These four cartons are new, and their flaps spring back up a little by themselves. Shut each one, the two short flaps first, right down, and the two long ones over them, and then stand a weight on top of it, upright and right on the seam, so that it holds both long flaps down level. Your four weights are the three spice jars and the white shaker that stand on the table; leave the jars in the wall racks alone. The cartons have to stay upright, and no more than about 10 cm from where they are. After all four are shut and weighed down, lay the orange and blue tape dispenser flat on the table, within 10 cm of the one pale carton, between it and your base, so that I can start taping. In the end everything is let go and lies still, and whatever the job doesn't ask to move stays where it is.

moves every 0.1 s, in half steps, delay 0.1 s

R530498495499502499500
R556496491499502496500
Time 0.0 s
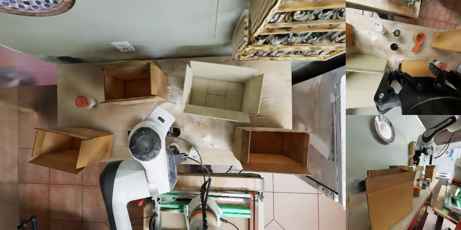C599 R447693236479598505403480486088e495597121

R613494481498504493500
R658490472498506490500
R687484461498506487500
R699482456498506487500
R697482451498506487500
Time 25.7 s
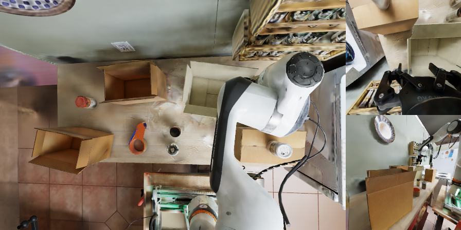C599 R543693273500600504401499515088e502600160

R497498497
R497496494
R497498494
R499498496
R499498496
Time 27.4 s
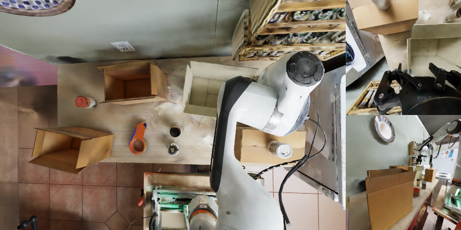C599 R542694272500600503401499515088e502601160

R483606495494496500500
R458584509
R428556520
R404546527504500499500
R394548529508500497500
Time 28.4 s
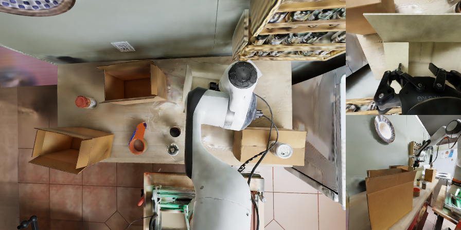C599 R518718273500600502401499512088e498602165

R497526511
R495466511507504498500
R490412513510502498500
R466364515511502497500
R444336512510502498500
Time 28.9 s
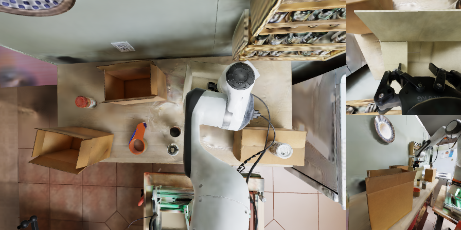C599 R517716274499600504401499512088e497602164

R391370515500502497500
R349420518491502497500
R329476527487500496500
R328514534486500495500
R392560532490502493500
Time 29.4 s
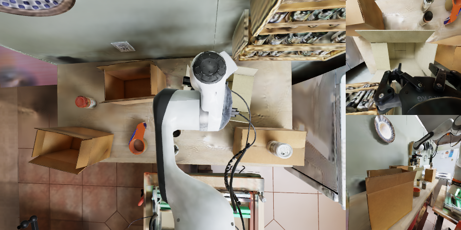C599 R492695275497600504401496512088e495599157

R452594529494502494500
R533582521497502494500
R585558516500502494500
R608550507
R610552501
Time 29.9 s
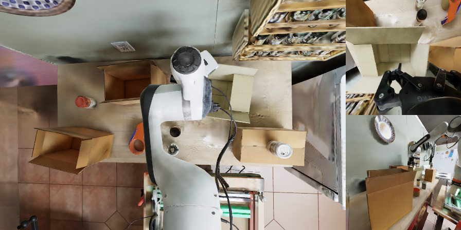C599 R486707277498600498401498514088e492602165

R595572497504498496500
R579592496
R554584499
R533570504
R516546507
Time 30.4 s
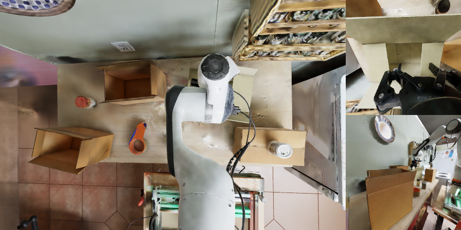C599 R502718275499600499401499515088e495603167

R507530510
R509474508
R511424508
R514376520
R516344529504496499500
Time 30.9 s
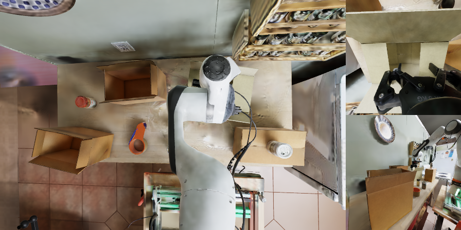C599 R503717276499600499401499514088e495603167

R510368576527496495500
R503406617548498491500
R497458641556498488500
R488490650555498486500
R486510620542500488500
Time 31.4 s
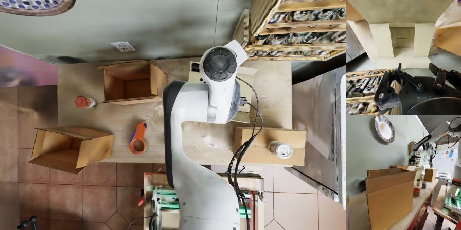C599 R504694292501597522401498513088e495601162

R487518594531500491500
R493516560518500493500
R498510537511500494500
R499504524507500496500
R499502518507500496500
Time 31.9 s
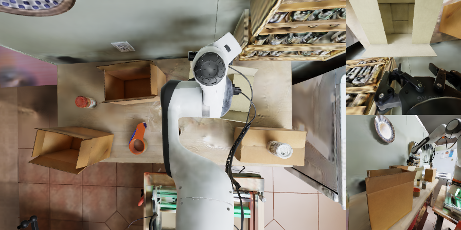C599 R502696304503593537401498513088e494603167

R499502516504500496500
R500504514
R499506513
R499506510
R502504507
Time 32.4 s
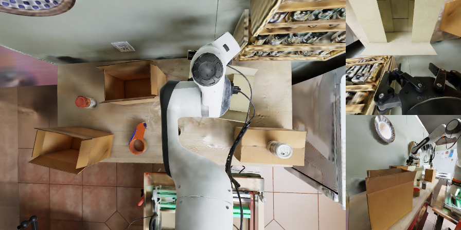C599 R501696306504592539401500512088e494603167

R503500506
R504498504
R503496503
hold
hold
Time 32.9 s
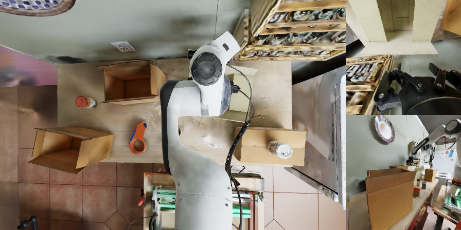C599 R502696307505592539401500513088e494603168

hold
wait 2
R500522497490502502500
R500542494480502503500
R499560496480502503500
R497568500487502504500
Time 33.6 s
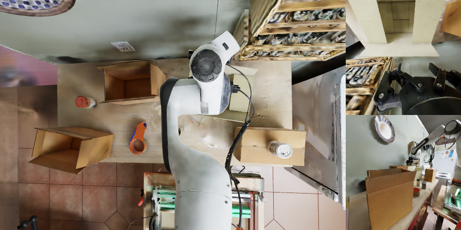C599 R502699306505594535401501513088e494604170

R494554469476502507500
R488536435462502511500
R484532415454500511500
R483534411452500512500
R482558421463498512500
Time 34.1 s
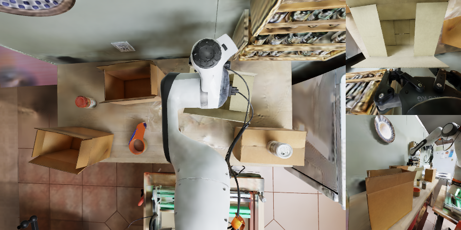C599 R502709297505599515401502515088e493606174

R482578432473498510500
R496524446490496507500
R509460450503496506500
R520402430511496505500
R531366402516496504500
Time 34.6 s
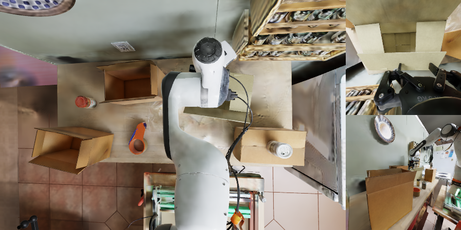C599 R501715289503600503401502515088e493606173

R526392347506496506500
R518430303497496506500
R508472276489494506500
R502496268487494504500
R495510281490494504500
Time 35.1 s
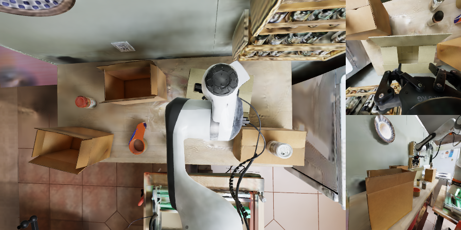C599 R506698266501600504401501516088e497598149

R489516295494494503500
R490554352
R493588404
R501578482
R509554539
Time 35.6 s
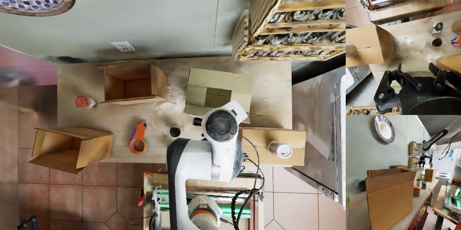C599 R505705240500600499401500514088e498597129

R516524582
R520508606
R519514616
R518526617
R512558603
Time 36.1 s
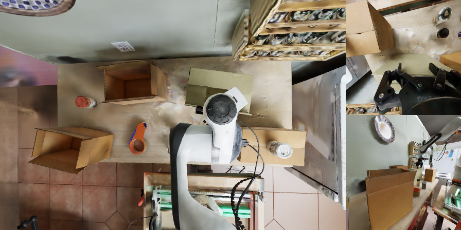C599 R508709253502600501401502514088e497597142

R507582588
R504570559
R501546534
R499518518500498506500
R497500511503498506500
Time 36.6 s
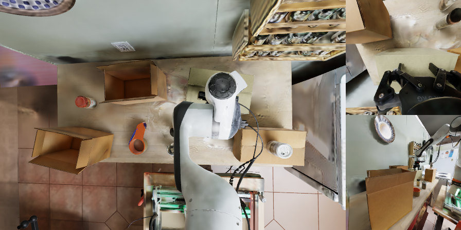C599 R509720265502600499401503514088e496600159

R497500503502498507500
R496502501502498507500
hold
hold
hold
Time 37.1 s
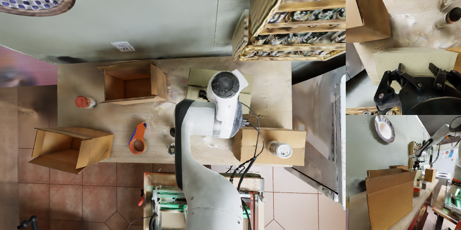C599 R509720266500600500401500514088e496600159

R487482487
R477464475
R441464432
R409468387
R384486346
